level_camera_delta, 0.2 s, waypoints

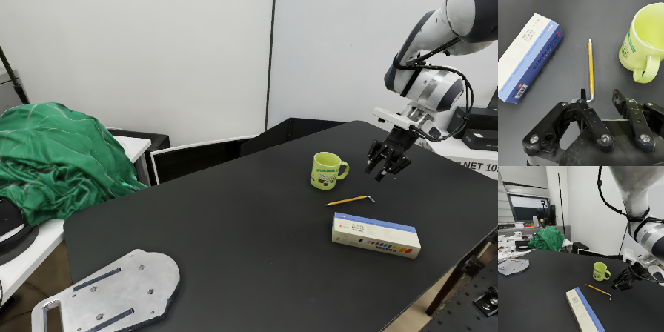R 395 504 712, -50 83 -24, -28 11 95, 45. Camera 588, 1 56 83, 100 -2 0

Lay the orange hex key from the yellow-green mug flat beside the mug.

R500489490498500499501
